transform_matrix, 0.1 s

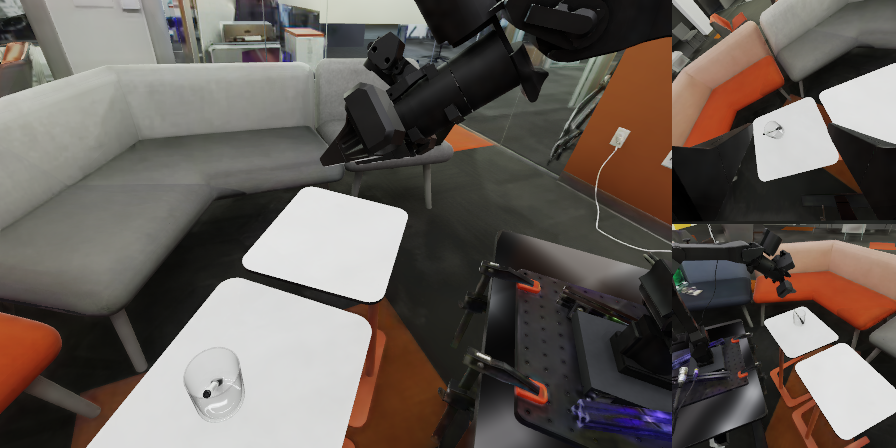R 440 64 395, 74 15 -66, -13 -93 -35, 86. Camera 312 417 574, 29 -74 -60, -91 -40 6
matrix: 0.662 -0.130 0.739 0.440 -0.347 -0.926 0.148 0.064 0.665 -0.354 -0.658 0.395; gripper: 0.086

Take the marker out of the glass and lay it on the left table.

matrix: 0.662 -0.221 0.716 0.477 -0.516 -0.827 0.221 0.102 0.544 -0.516 -0.662 0.358
